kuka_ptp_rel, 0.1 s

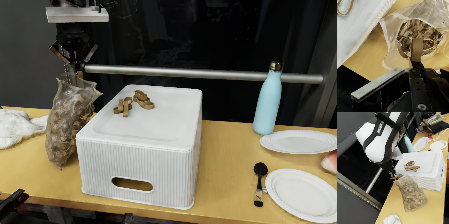R joints 4 27 12 -99 -5 126 -28, 640 173 243, -2 2 -100, -72 69 3, 3. Camera 88 -268 443, 86 25 -45, 29 -96 1

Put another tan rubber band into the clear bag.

PTP_REL {A1 0.13, A2 0.59, A3 -0.16, A4 -0.30, A5 -0.30, A6 0.96, A7 0.51}
GRIP(0.0)
